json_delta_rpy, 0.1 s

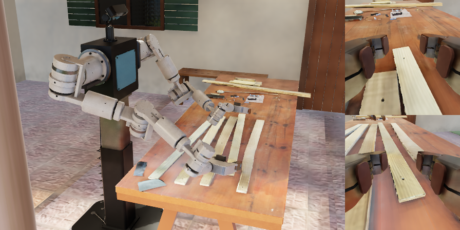R 657 -36 41, 19 92 -34, 98 -21 -3, 72. L 574 741 46, 10 93 -34, 99 -12 -3, 77. Camera 945 -1676 888, -32 88 -34, 94 34 0

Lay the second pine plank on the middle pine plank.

{"right": {"grip": 0.67}, "left": {"grip": 0.79}}
